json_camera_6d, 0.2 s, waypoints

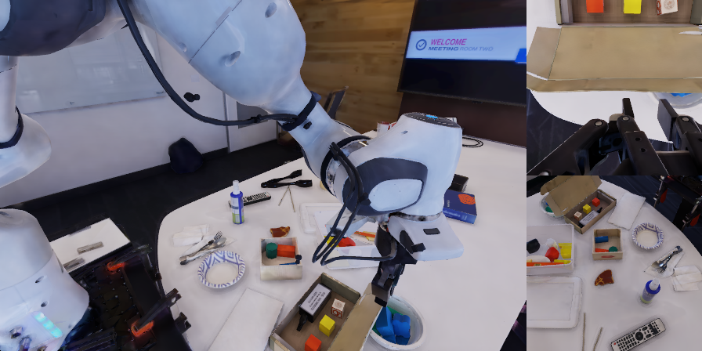R 235 230 497, 2 89 45, 66 -35 66, 29. Camera 670, -1 -89 -46
{"arm": {"position": [0.235, 0.230, 0.497], "rotation": [-0.751, -0.281, 0.597, 0.660, -0.353, 0.663], "gripper": 0.029}}

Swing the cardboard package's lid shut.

{"arm": {"position": [0.265, 0.281, 0.502], "rotation": [-0.758, -0.289, 0.584, 0.652, -0.356, 0.670], "gripper": 0.030}}
